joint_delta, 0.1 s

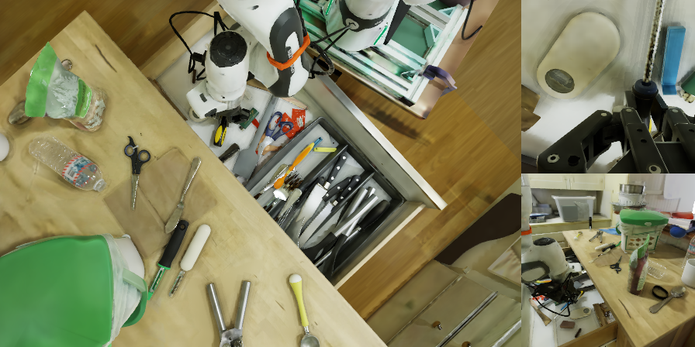R joints -34 28 4 -155 -18 195 -32, 398 -159 -160, 24 0 -97, -31 95 -8, 21. Camera 495 23 771, -3 -2 -100, -53 85 0

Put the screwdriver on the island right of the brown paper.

R463371542466532373580479
